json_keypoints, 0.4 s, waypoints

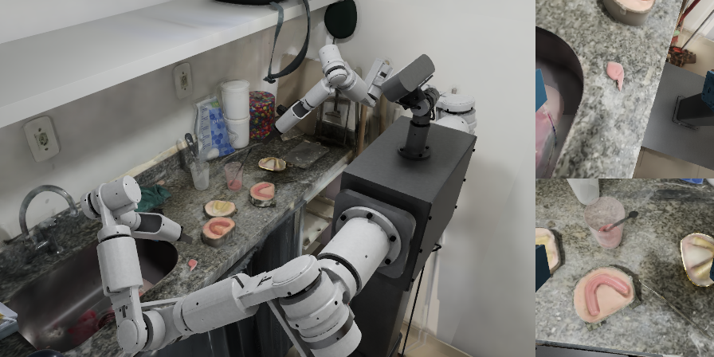R 525 -244 250, 65 6 -76, 9 -100 0, 94. L 508 253 158, 7 -62 -78, -94 -31 17, 94. Camera -210 805 948, 48 -67 -56, -81 -59 0
{"right": {"points": [447.8, -251.1, 341.5, 520.3, -187.5, 250.1, 530.3, -301.1, 250.1]}, "left": {"points": [500.5, 327.5, 252.0, 455.2, 235.3, 167.9, 561.8, 270.7, 148.8]}}

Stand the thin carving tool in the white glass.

{"right": {"points": [447.8, -251.1, 341.5, 520.2, -187.5, 250.2, 530.2, -301.0, 250.1]}, "left": {"points": [556.2, 301.8, 267.9, 528.7, 189.2, 203.0, 638.7, 219.2, 204.6]}}
